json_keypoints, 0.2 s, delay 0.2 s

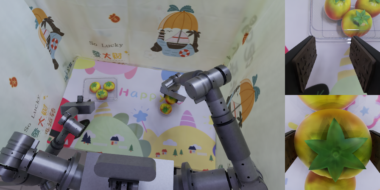R 458 -186 59, 7 -1 -100, -34 -94 -2, 71. L 353 306 134, 59 1 -81, 10 -99 7, 36. Camera -35 -39 1180, 40 2 -91, 9 -100 1
{"right": {"points": [449.8, -185.0, 178.8, 473.7, -143.1, 59.9, 442.8, -228.5, 58.4]}, "left": {"points": [282.1, 305.2, 230.8, 356.1, 278.1, 136.1, 350.3, 334.1, 132.3]}}

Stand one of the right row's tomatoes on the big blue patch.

{"right": {"points": [472.1, -215.2, 241.2, 506.5, -184.2, 123.5, 479.6, -258.8, 122.8]}, "left": {"points": [282.1, 305.2, 230.8, 356.1, 278.2, 136.0, 350.3, 333.9, 132.2]}}
